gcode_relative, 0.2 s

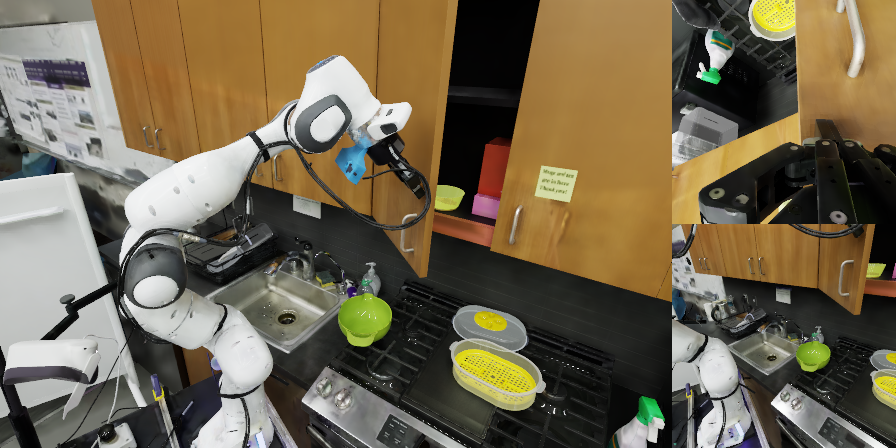R 400 -182 854, 58 -26 -78, 42 91 1, 1. Camera -210 -722 1145, 52 74 -42, 82 -58 0

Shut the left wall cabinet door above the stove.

G91 G1 X27.6 Y-9.2 Z-2.8 A-0.1 B-0.6 C2.9 S0.0
